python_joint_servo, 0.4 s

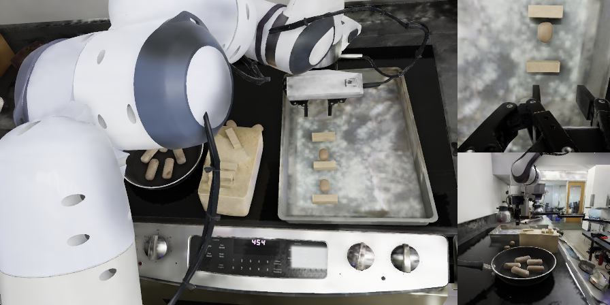R joints 3 42 -21 -96 22 136 -33, 658 -175 91, 1 2 -100, -6 100 1, 46. Camera -4 -208 872, 56 22 -80, 14 -98 -17
arm.servo_j([0.050, 0.737, -0.358, -1.676, 0.377, 2.368, -0.568])
arm.gripper.move(0.046)

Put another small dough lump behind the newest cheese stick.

arm.servo_j([0.278, 0.576, -0.378, -1.857, 0.300, 2.386, -0.389])
arm.gripper.move(0.047)
